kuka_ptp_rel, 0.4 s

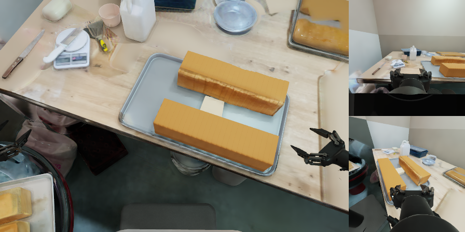R joints 36 -29 -74 107 54 -13 -49, 402 -447 176, 68 46 -57, 63 -77 12, 89. L joints 89 -52 -84 -110 -34 33 53, 420 458 219, 90 -36 -26, -36 -93 3, 89. Camera 115 -34 935, 43 0 -90, 1 -100 0

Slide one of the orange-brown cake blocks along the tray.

R: PTP_REL {A1 -1.00, A2 5.12, A3 -5.16, A4 -8.46, A5 -5.91, A6 17.14, A7 -7.83}
